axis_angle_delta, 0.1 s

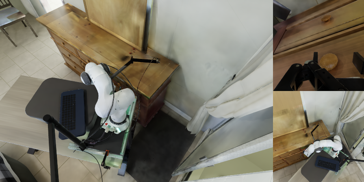R 414 185 -362, 21 -32 -93, 80 60 -3, 66. Camera -402 -213 1071, 53 11 -84, 20 -98 0

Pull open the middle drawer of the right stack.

position: 0.6 -1.2 -1.3; rotation: -0.13 -0.02 0.99 0.9; gripper: 6.6
